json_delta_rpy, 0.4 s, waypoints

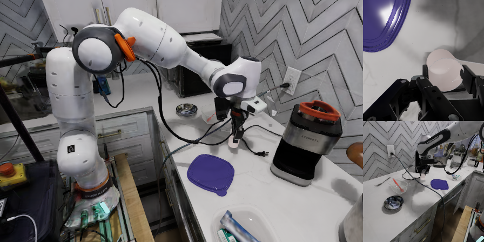R 589 -119 75, -1 0 -100, 52 85 -1, 48. Camera 120 -563 592, 35 74 -57, 90 -44 -2

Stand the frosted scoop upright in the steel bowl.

{"arm": {"position": {"x": -12.2, "y": 70.4, "z": 115.7}, "rotation": {"roll": 0.1, "pitch": -0.4, "yaw": -0.7}, "grip": 0.40}}
